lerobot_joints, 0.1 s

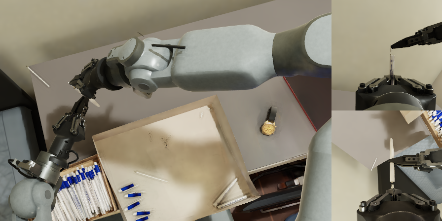R joints 44 62 -96 97 -67 18 -7, 543 91 282, 35 58 -74, -80 59 8, 3. L joints 67 -70 -22 -95 -40 12 28, 519 73 221, 76 -65 -5, -54 -67 50, 9. Camera 152 -24 1248, 25 -8 -96, -32 -95 0
{"right_j1.pos": 44.0, "right_j2.pos": 61.6, "right_j3.pos": -96.3, "right_j4.pos": 97.2, "right_j5.pos": -67.5, "right_j6.pos": 18.2, "right_j7.pos": -7.4, "right_grip.pos": 3, "left_j1.pos": 67.4, "left_j2.pos": -69.8, "left_j3.pos": -21.6, "left_j4.pos": -95.2, "left_j5.pos": -39.9, "left_j6.pos": 12.5, "left_j7.pos": 28.3, "left_grip.pos": 10}

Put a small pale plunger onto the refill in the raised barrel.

{"right_j1.pos": 43.9, "right_j2.pos": 61.5, "right_j3.pos": -96.5, "right_j4.pos": 97.2, "right_j5.pos": -67.7, "right_j6.pos": 18.1, "right_j7.pos": -7.5, "right_grip.pos": 0, "left_j1.pos": 67.4, "left_j2.pos": -69.8, "left_j3.pos": -21.6, "left_j4.pos": -95.2, "left_j5.pos": -39.9, "left_j6.pos": 12.5, "left_j7.pos": 28.3, "left_grip.pos": 0}
